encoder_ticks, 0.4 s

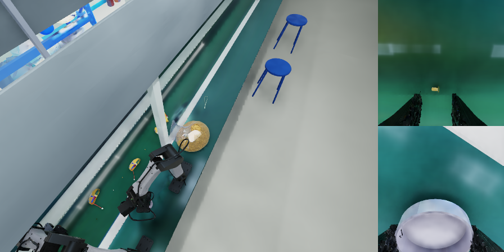R joints 66 93 50 -48 0 38, 99 -5 24, -1 -2 -100, 47 -88 2, 57. L joints 14 127 94 -59 0 14, 394 329 13, -4 -1 -100, 0 -100 1, 29. Camera -203 64 1147, 24 -49 -84, -90 -44 0
2802,3105,2614,1500,2043,2476,57,2207,3491,3116,1376,2052,2204,29

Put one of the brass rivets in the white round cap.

2802,3111,2596,1542,2040,2471,47,2206,3499,3100,1417,2050,2202,28
